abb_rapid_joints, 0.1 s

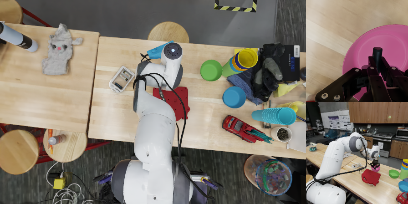R joints 9 39 -16 -97 13 135 145, 677 -61 20, 1 0 -100, 36 -93 0, 14. Camera 449 -3 963, 6 3 -100, -1 -100 -3
MoveAbsJ [9.0,38.6,-16.2,-96.9,13.3,134.8,145.3], vmax, fine, tool0;
g_MoveTo 14.2;

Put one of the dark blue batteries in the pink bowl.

MoveAbsJ [9.2,38.3,-16.3,-97.1,13.1,134.3,145.5], vmax, fine, tool0;
g_MoveTo 0.2;
